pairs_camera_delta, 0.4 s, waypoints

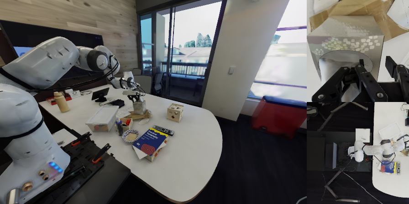R -201 1 1104, 13 83 54, -97 -1 24, 44. Camera 655, -1 -90 -44

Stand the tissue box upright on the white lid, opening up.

position x=-1 y=+0 z=-3 rotation rx=-0.2 ry=-0.1 rz=+0.1 grip=+1
